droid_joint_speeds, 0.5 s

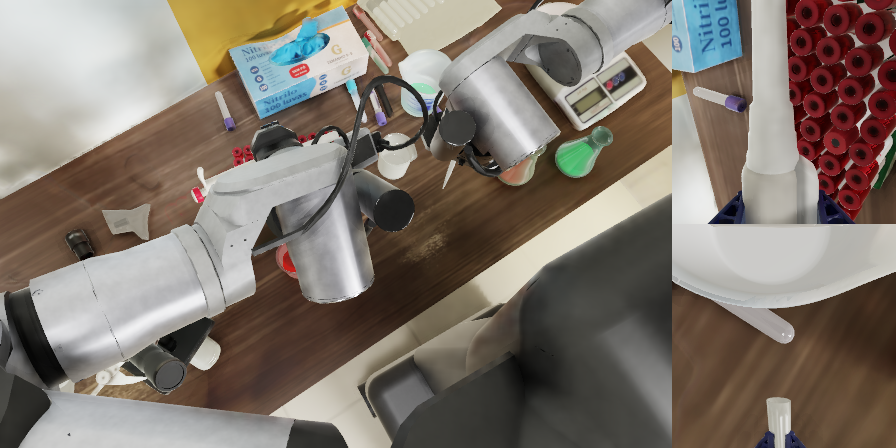R joints -70 -31 83 -108 -53 93 59, 281 -81 50, 18 -25 -95, -79 -61 1, 7. L joints -69 73 -86 -140 26 73 83, 365 190 152, 56 -6 -83, -82 8 -56, 33. Camera 109 235 759, 23 -13 -97, -48 -88 0

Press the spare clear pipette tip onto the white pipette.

[-0.21, -0.27, 0.16, -0.43, 0.06, -0.21, -0.60, 1.00, 0.00, 0.00, 0.00, 0.00, 0.00, 0.00, 0.00, 1.00]
